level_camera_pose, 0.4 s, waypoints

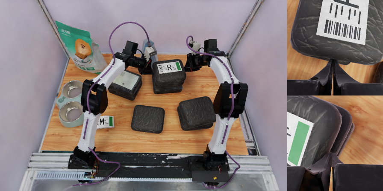R 231 806 655, -57 68 47, 80 33 50, 0. L 39 802 632, 85 51 14, 28 -22 -93, 0. Camera 947, -1 86 51, 100 1 0
R558701414443568547580533550000 L510700408585551514528478407000

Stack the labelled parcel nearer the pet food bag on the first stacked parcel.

R562696413444567549582534546000 L501698408583553517530482406000
